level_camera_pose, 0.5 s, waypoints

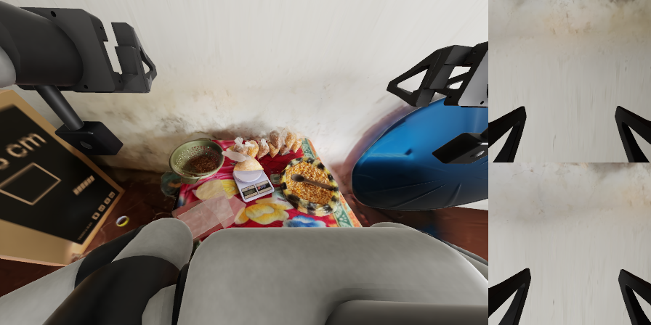R 309 74 262, -2 39 92, -100 -1 -2, 89. L -192 53 255, -2 33 95, -100 -1 -2, 89. Base. Camera 574, 1 72 70, 100 -1 0
R577519316498539592400499498089 L452513314498533595400499498089 B500500500

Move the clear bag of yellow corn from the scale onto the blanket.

R577518316498539592400498498089 B524500500
